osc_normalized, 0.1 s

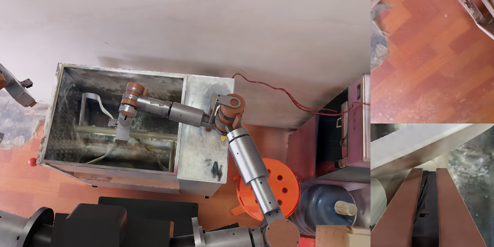R 387 92 -44, 7 24 -97, 100 -5 6, 0. L 464 456 30, 0 0 -100, -68 -73 0, 72. Camera 34 -179 1265, 28 2 -96, 7 -100 0

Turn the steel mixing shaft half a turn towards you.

[-0.040, -0.002, -0.008, 0.010, 0.009, -0.004, 1.00, 0.000, 0.000, 0.000, 0.000, 0.000, 0.000, -1.00]
